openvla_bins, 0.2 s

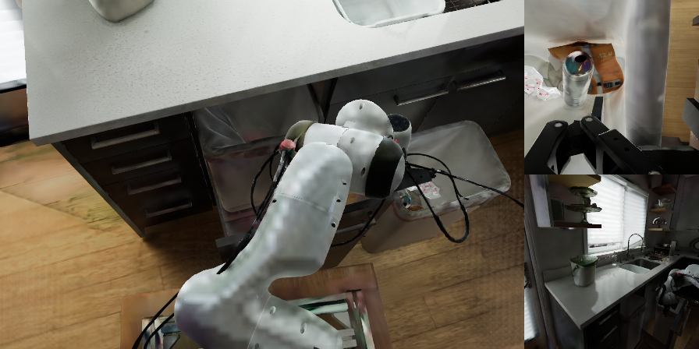R 401 40 1363, 17 51 84, -96 30 1, 71. Camera 855, 0 -41 -91

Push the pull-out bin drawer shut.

128 128 127 128 128 128 218
